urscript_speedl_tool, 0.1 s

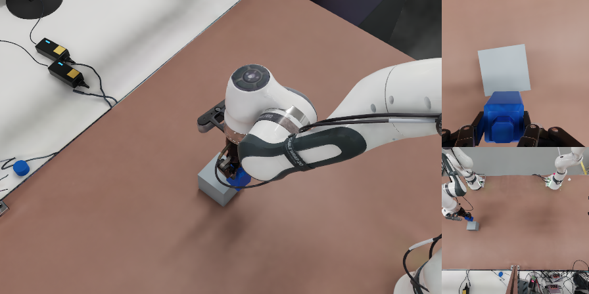R 45 1055 576, -1 100 2, 73 0 68, 47. Camera 1227, 0 86 52, 100 0 0

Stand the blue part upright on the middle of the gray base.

speedl(in_tool([0.073, -0.011, 0.009, 0.00, 0.00, 0.00]), a=5)
rq_move(234)
